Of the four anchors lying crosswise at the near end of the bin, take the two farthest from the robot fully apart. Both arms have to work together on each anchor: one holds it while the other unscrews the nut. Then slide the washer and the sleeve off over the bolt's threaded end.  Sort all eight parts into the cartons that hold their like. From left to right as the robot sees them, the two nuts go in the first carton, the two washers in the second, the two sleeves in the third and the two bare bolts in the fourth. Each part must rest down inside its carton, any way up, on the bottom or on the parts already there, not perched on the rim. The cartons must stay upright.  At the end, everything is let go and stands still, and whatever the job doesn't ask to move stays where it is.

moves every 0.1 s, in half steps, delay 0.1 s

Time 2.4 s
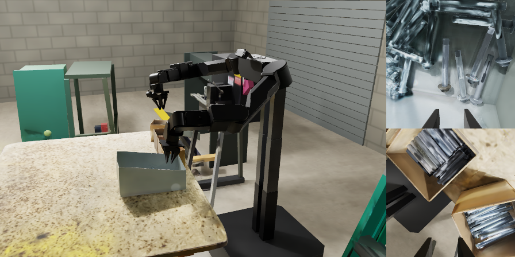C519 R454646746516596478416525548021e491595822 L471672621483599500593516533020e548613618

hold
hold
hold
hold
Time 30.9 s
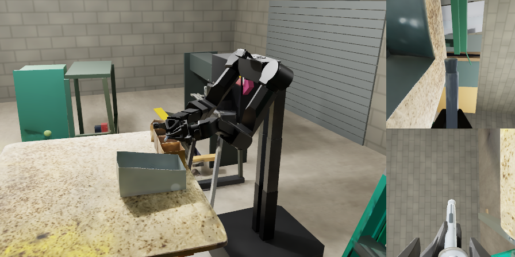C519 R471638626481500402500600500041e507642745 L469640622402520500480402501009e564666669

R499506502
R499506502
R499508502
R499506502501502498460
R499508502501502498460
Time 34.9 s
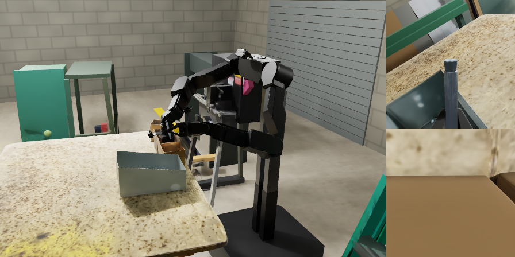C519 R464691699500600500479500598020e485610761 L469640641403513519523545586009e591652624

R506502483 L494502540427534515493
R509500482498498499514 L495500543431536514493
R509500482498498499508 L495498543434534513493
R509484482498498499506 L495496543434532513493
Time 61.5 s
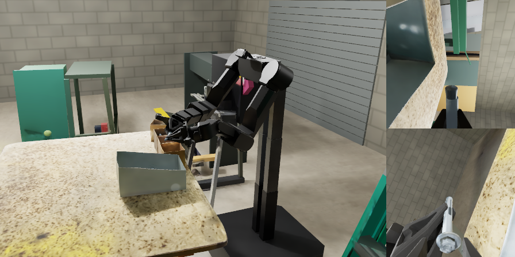C519 R472639631480500402458590509029e508645751 L469640618402519501481402501009e565665663

Re492494504
R497502503
R491504507
R493506508
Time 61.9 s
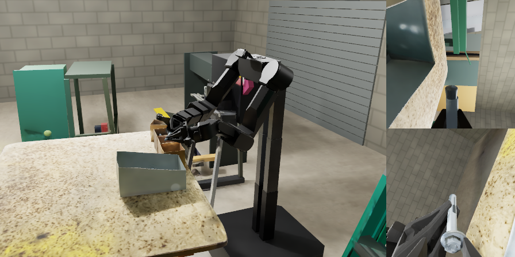C519 R473639630481500402458590508029e507645751 L469640618402519501481402501009e565665663

R494504506
R494504506
R494504506
R494504506
R496504505
R497502503
hold
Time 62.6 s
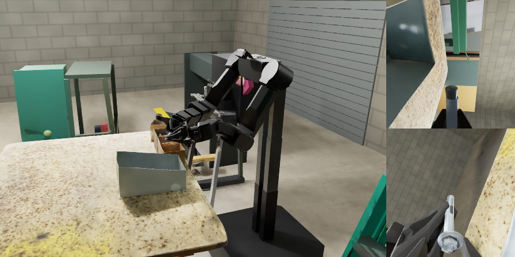C519 R473639631480500402458590508029e507645751 L469640618402519501481402501009e565665663

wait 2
R499504502
R499506502
R499508502
R499508502
R500508500502500501486
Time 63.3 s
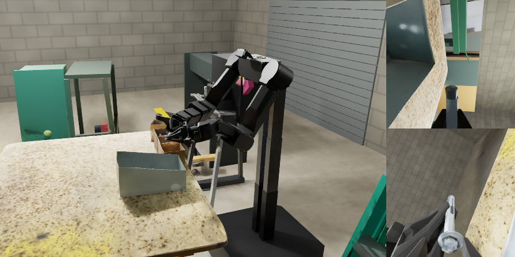C519 R472639631480500402458590508029e507645751 L469640618402519501481402501009e565665663

R497506501502502501486
R500508500502500501492
R503504499
R503504499
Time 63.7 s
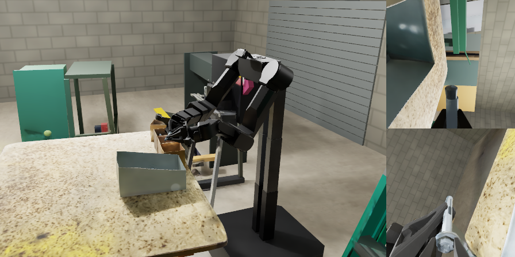C519 R472639631480500402458590508014e507645751 L469640618402519501481402501009e565665663

hold
R501500496
R499498491
R498500493e489486496
R501498492e489486496
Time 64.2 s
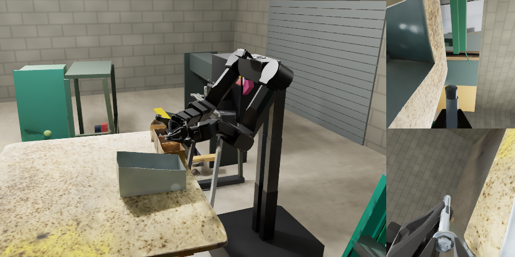C519 R472640631480500402458591508014e507645751 L469640618402519501481402501009e565665663

R501496496501500503485
R493496502500502500485
R496494501500500500489
R496494501500500500489
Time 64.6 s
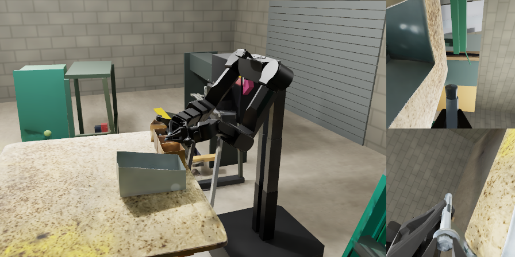C519 R473640630481500402458590508011e506643751 L469640618402520501480402501009e565665663

R496494501499500502489
R497494503
R497496508
R498496512501502504490
R500498519502502507490
R501498515503500527490e477484524
R502500511507498545490e471474522 L503502497
R499502510515498560490 L505502493
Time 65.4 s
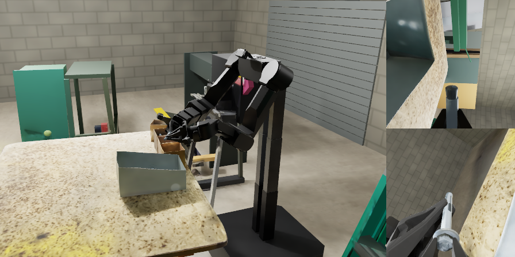C519 R473640632480500402447584511011e504642753 L468640619402520503481402501009e565665663

R500504506512500562490 L503502491
R500502506514498562490 L503504491
R501502504513498564490 L503502491
R502500505515498567490 L506502489
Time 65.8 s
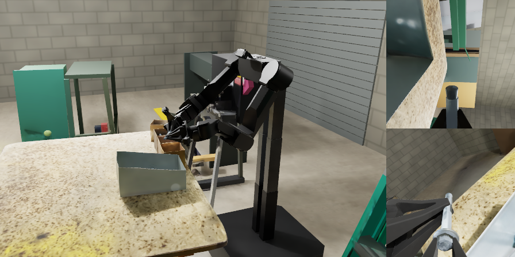C519 R472640632479501402415550518011e498635755 L468640620402519504481402502009e565665663

R502502505515498567490 L506502489
R505498504514496569490 L504504489
R509498503513496564490 L504504489
R509498503516496569490 L506504489
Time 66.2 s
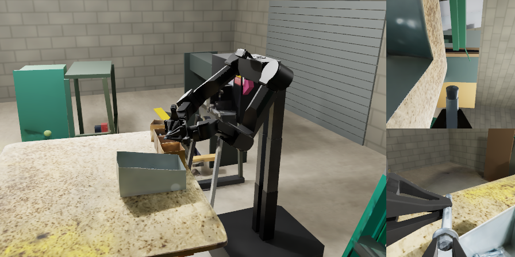C519 R472640633479501402402501521011e493627755 L468640620402519503481402502009e565665663

R511500504515496577490 L506502489
R511500504518494583490 L506504489
R512500502519494585490 L506504489
R511498500513496564490 L503504497
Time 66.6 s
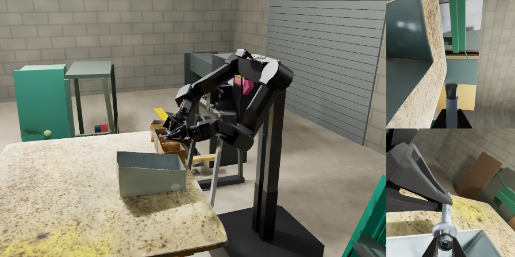C519 R471640634479501402419444517011e490619754 L468640619402519502481402501009e565665663

R519502494509496541490e498488493
R521508495506496519490e503504497
R517506495
R517506495
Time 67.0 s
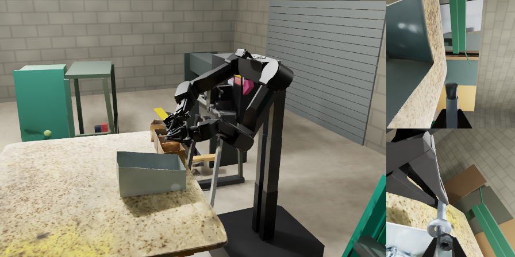C519 R471639634479500402438423513011e488615753 L468640618402519501481402501009e565665663

R517504495
R517504495
R517506495
R515502495
R510500495
R508502496
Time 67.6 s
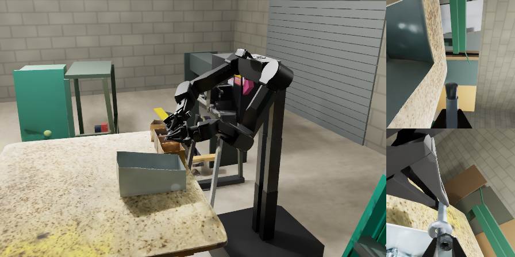C519 R472639634480500402438423513011e488615754 L469640618402519501481402501009e565665663

R505502498
R504502499
R503502499
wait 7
R503502510
R504502518
R507506534515502495490
R498514552527506488490
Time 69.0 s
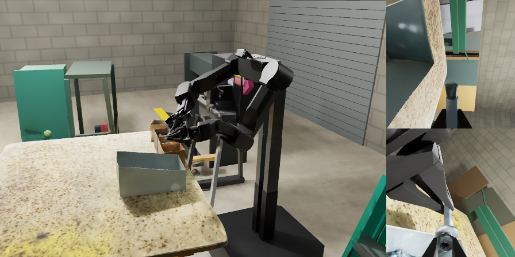C519 R474640634480503402436424511011e488615755 L469640618402519501481402501009e565665663

R495514557545506482490
R493508550559508476490
R494494540563508478490
R492500540566510476490
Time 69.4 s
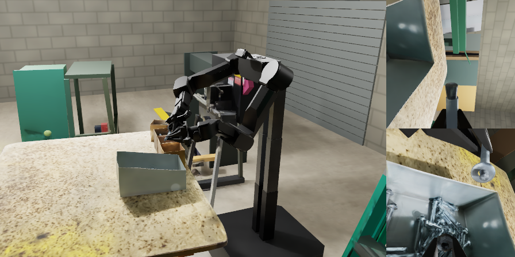C519 R474650646478545414421439488011e484608762 L469640618402519501481402501009e565665663

R486506540564512476490
R478506533560512479490
R479512529563512478490
R478520533568514475490e520468420
